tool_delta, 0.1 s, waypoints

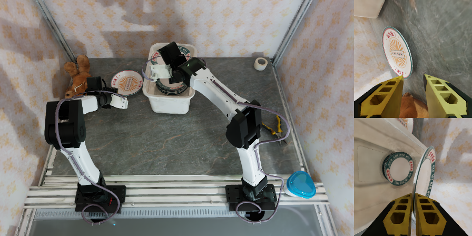R -18 692 636, -15 68 72, -14 -74 66, 5. L -309 891 636, 20 73 65, -21 68 -70, 37. Camera 946, 0 87 50, 100 0 0

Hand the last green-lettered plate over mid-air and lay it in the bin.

R498468555510503497495 L502504520503500500499
